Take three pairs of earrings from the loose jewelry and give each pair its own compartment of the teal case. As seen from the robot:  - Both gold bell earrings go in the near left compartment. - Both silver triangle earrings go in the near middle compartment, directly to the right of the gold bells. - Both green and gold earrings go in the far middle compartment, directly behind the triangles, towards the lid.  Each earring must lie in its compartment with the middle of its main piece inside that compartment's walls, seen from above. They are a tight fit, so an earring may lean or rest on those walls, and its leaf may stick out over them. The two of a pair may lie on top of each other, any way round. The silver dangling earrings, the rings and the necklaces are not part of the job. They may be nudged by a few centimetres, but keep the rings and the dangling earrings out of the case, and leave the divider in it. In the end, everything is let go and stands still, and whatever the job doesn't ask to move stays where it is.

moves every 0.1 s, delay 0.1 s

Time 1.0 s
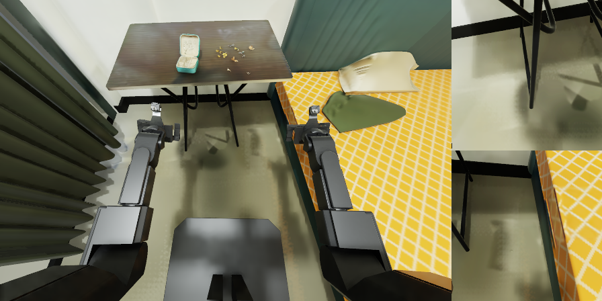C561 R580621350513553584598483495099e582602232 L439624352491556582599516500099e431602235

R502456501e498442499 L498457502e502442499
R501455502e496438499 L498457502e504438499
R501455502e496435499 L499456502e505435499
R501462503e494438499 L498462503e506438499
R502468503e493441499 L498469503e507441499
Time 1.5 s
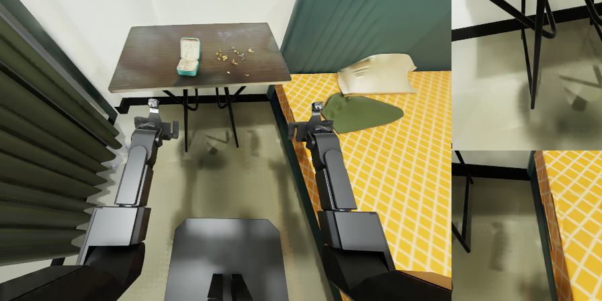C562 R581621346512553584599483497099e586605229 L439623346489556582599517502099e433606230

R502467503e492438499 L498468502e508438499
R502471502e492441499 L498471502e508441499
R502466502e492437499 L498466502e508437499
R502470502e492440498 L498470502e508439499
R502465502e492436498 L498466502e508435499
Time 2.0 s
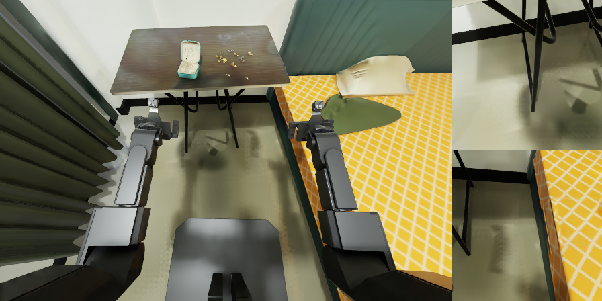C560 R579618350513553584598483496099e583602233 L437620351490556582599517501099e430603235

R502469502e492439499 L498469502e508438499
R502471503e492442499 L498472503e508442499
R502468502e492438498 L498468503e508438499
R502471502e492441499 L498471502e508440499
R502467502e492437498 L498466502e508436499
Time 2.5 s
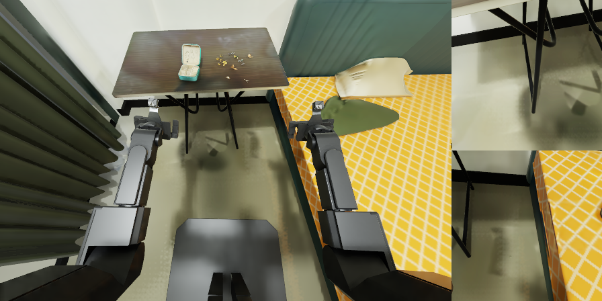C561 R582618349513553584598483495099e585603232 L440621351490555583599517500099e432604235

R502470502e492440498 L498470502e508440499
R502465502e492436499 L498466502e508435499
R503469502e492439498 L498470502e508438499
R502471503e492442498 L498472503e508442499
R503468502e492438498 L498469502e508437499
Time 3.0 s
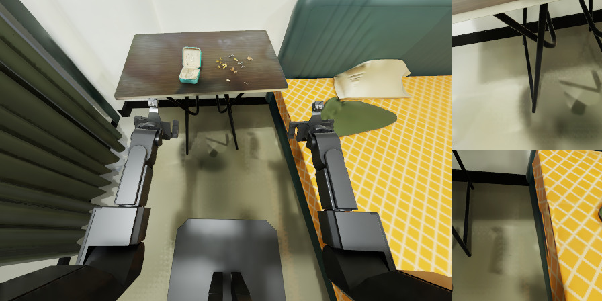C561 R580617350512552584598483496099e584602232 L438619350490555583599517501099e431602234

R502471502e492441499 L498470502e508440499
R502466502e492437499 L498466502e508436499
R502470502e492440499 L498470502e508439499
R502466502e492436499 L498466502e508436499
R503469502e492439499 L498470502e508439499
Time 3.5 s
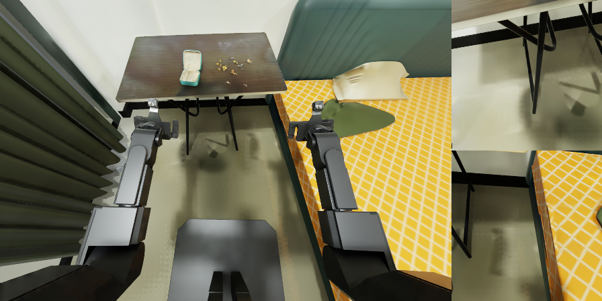C561 R581623351513553584598483496099e585608234 L439626352490556582599517501099e432608236

R502472503e492442498 L498472503e508442499
R503468502e492438499 L498469502e508438499
R502471502e492441499 L498471502e508440499
R502467502e492437499 L498467502e508437499
R502470502e492440498 L498470502e508439499
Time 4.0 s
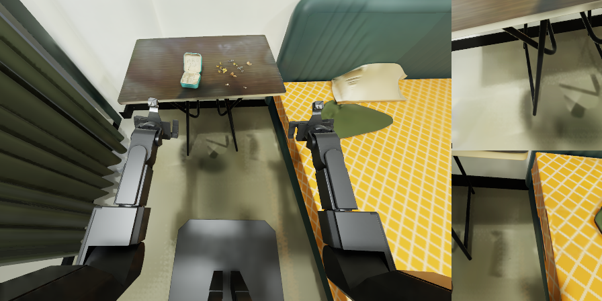C561 R580619347512553584599483496099e584603229 L438621347490555583599517501099e431604231

R502471502e492441499 L498471502e508441499
R502474502e492444499 L498475502e508444499
R502477502e492447499 L498477502e508447499
R502481501e492450498 L498480501e508450499
R502484500e493453499 L499482501e508453499
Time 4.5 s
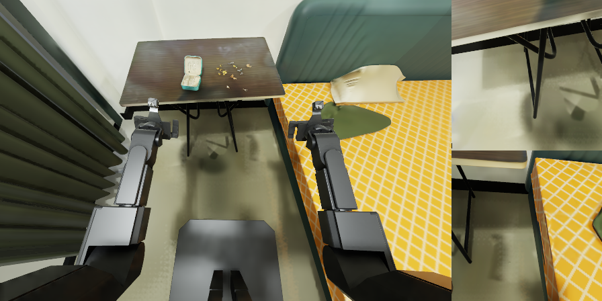C561 R583619353512551585598483496099e587604235 L441622354490554583599517501099e434604237

R501484500e493455499 L499482500e507455499
R501483500e493458499 L498482500e506458499
R500483500e493461499 L499482500e506461499
R500483500e494464499 L500483500e506464499
R499484500e494467499 L502484500e506467499
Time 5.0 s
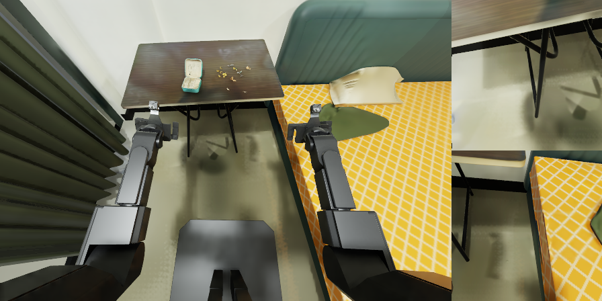C561 R580620351513552584598482496099e582601233 L436622353490555583598517500099e429601236

R499484499e494470499 L503484500e506470499
R498483499e494473499 L502484500e505473499
R499483500e496475499 L501483499e503475499
R500483500e498478500 L500483499e501478499
R500484500e499481499 L500483500e501481500
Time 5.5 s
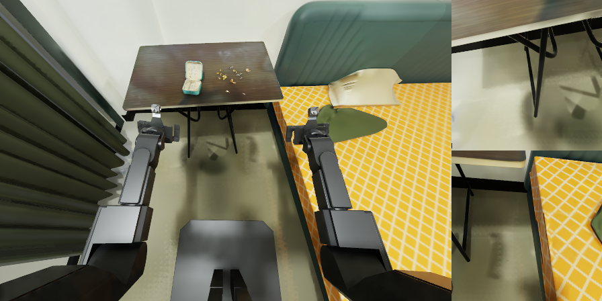C561 R585626351513552584598482496099e588604233 L443628352490555583599517501099e437605235

R500485500e499484499 L501485501e501484500
R500488500e499487499 L500488501e501487500
R500492500e499490499 L501492500e501490500
R500494500 L501495500
R499497500 L501497500
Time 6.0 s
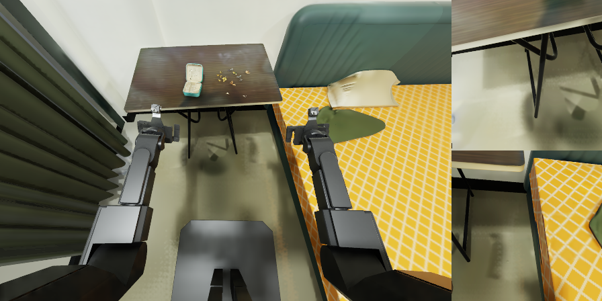C561 R581627348513553584598482496099e583605230 L438629349490555583599517501099e432605232

R499498500
R499498500
R499497501
R499497501
R499498500
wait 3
R503497500e502498500
R512491497500503500500e510496498
R525483492500507500500e522492496
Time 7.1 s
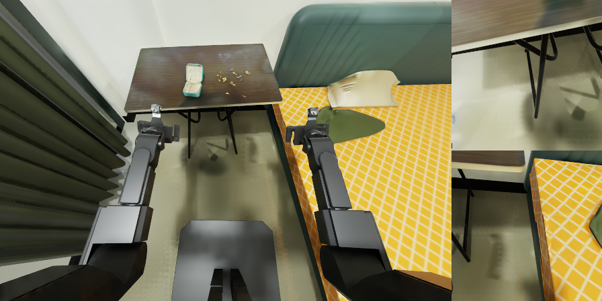C561 R581627348514553584598483494099e585604229 L438629349490555583599517501099e432606232

R535474488501508500500e535487492
R543469482500508499500e548481489
R542466476498508500500e553476488
R535465472496507502500e556470488
R529466468495506503500e557464488
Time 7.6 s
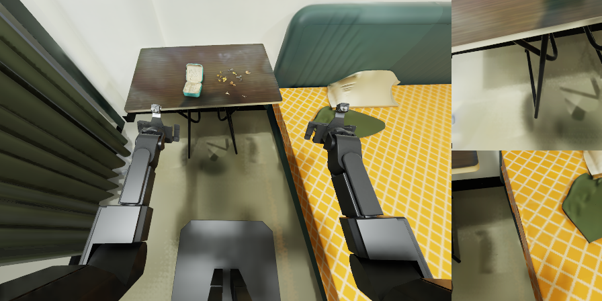C561 R600616338525558577596491475099e602596226 L438629349490555583599517501099e432606232

R522469465493505505500e557459489
R513474460489504507500e554455490
R506478456487502507500e551451492
R499482453485501507500e546449493
R496488449483500507500e541449495
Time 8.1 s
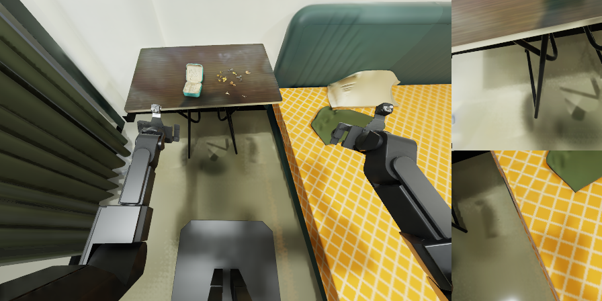C561 R607607317522578559593501464099e625578222 L438629349490555583599517501099e432606232

R493490450483499507500e534451497
R495491452483500505500e528455498
R494492458485500503500e522462501
R495493467488499502500e516469501
R496496478492498501500e510479500
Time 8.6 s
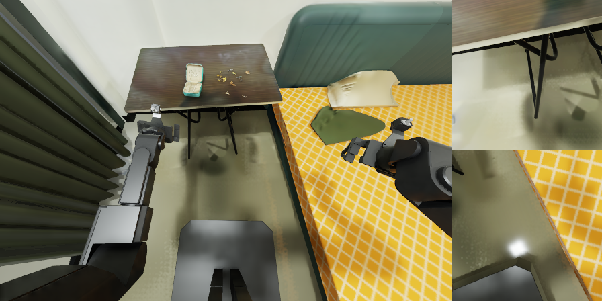C561 R603605296513593535591503460099e637561220 L438629349490555583599517501099e432606232

R500497489496498499500e506487500
R501498494
R502498495
R502498496
R502498496
R502498496
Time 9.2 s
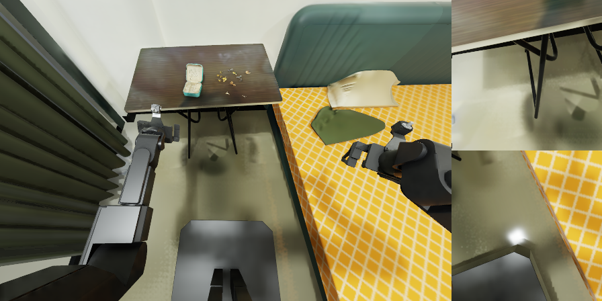C561 R603605295513594533592502460099e639558221 L438629349490555583599517501099e432606232

R501498497
R500499498
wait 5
B505501502
B510502504
B515503506
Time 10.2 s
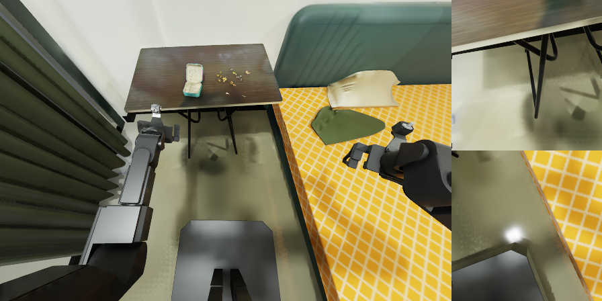C561 R603605294513594532592500461099e639557222 L437629349490555583599517501099e432606232

B519503507
B521504507
B521504507
B521504507
B521504507
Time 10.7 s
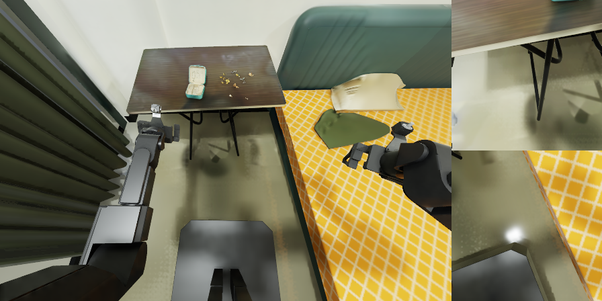C561 R602605297513594532592500462099e639558224 L437630352490555583599517501099e432606235

B521504506
B521504506
B521504507
B521505507
B521505507
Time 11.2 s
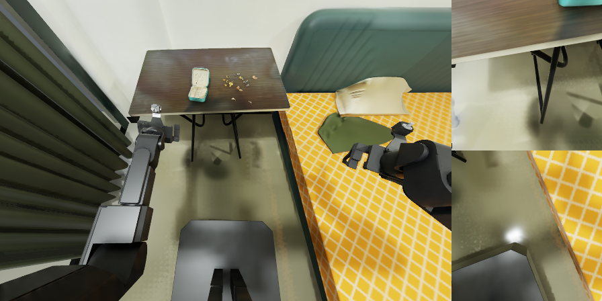C562 R602607295513594532592500461099e638559222 L437632351490555583599517500099e431608234

B521505507
B521504507
B521504507
B521504507
B521504506
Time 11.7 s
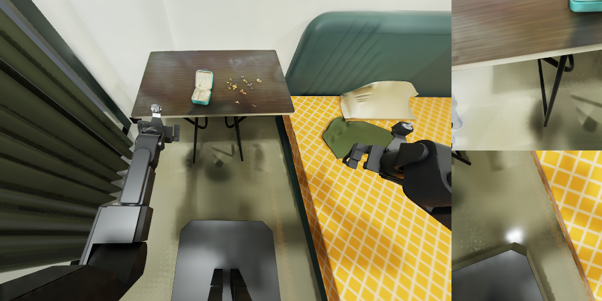C561 R601607295513594532592500461099e637559222 L436631351490555583599517501099e430607234

B521504506
B521504507
B521504507
B521504507
B521505507
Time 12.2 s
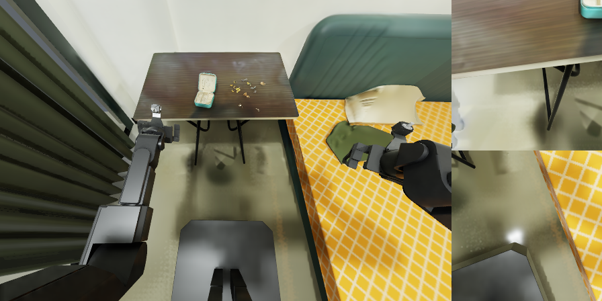C561 R602604296513594532592500462099e638557224 L436629351490555583599517501099e431605234

B521505507
B521505506
B521504507
B521504507
B521504507
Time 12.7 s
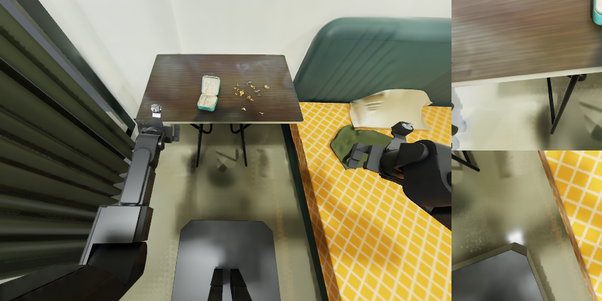C561 R603606296513594532592500461099e639558223 L438630352490555583599517500099e432607235

B521504507
B521504506
B521504506
B522504507
B522504507
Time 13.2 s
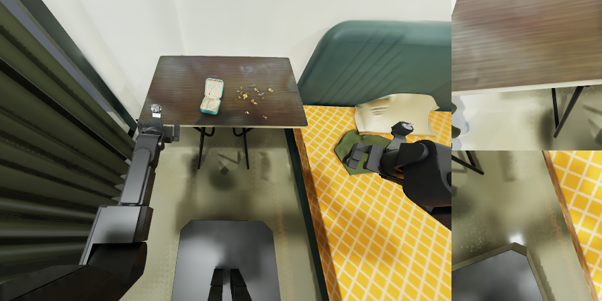C561 R604607298513594532592500461099e640559226 L438631353490555583599517501099e433607236

B522504507
B521504507
B521504507
B521504507
B521504507
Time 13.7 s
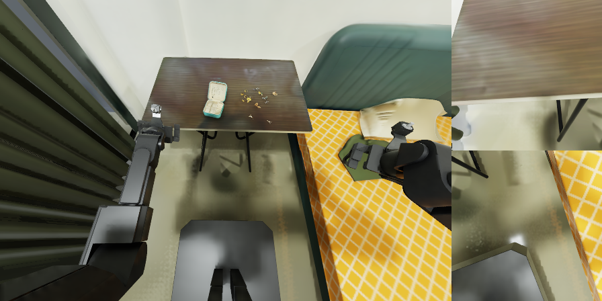C561 R600606296513594532592500461099e635558223 L435631353490555583599517500099e428607236

B521504506
B521505506
B521505507
B521505507
B521504507
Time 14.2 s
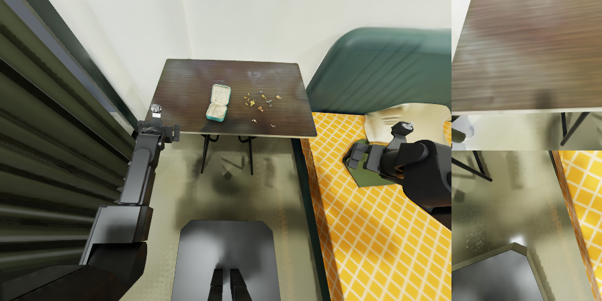C562 R602605298513594532592500460099e637557225 L437629356491555583599517500099e430606238

B521504507
B521504507
B522504507
B522504507
B522504506
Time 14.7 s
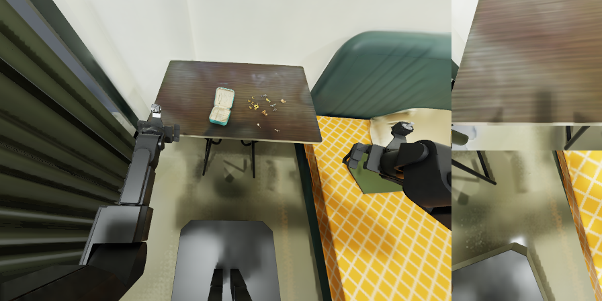C561 R600604296513594532592500461099e635556222 L435629352490555583599517500099e428605235

B521504506
B521504506
B521504507
B521504507
B521504507
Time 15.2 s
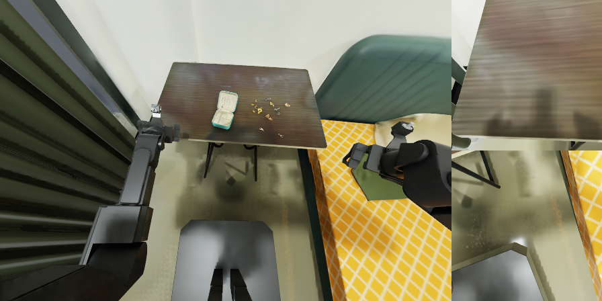C562 R599605299513594532592500461099e635557226 L433630353490555583599517501099e428606236

B521504507
B521504507
B521504507
B521504507
B521504507
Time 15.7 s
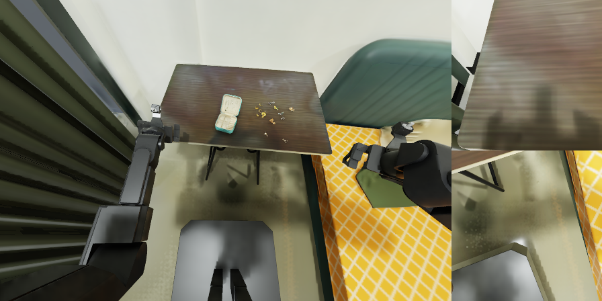C561 R604604297513594532592500461099e640556224 L439628351490555583599517501099e433604234

B522504507
B522504507
B522504506
B522504506
B521504507
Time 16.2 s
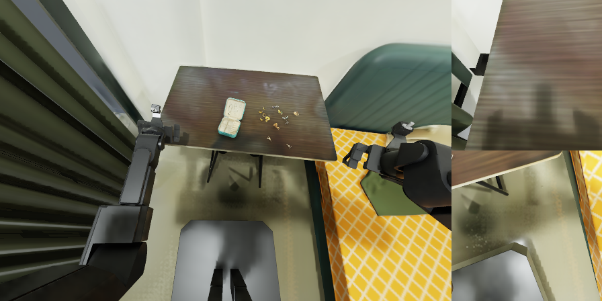C562 R603606296513594532592500462099e639558224 L437630351489555583599517502099e432607233

B521504507
B521504507
B521504507
B521504507
B521504506
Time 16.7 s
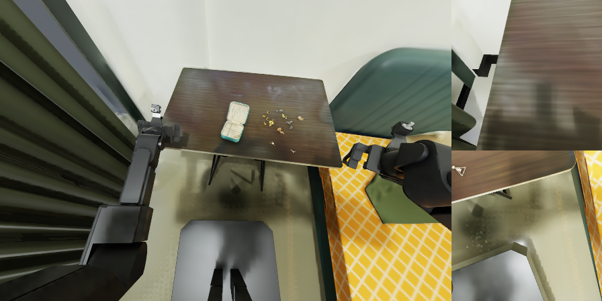C561 R605603298513594532592500462099e642555225 L439628352489555583599517502099e435604235

B521504507
B521504507
B521504507
B521504507
B521504506
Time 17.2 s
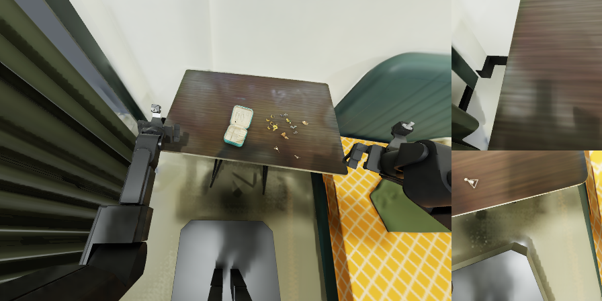C562 R603606296513594532592500462099e639559223 L437631350489555583599517502099e432607233

B522504506
B522504507
B522504507
B522504507
B521504507
